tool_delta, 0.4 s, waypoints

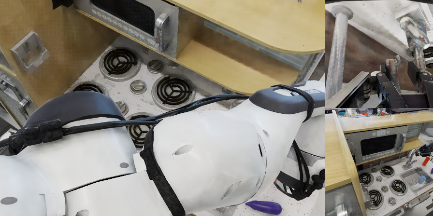R 248 778 429, -24 67 70, -94 1 -33, 39. Camera 911, 0 86 51, 100 0 0

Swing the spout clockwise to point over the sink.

R506574483506504509501
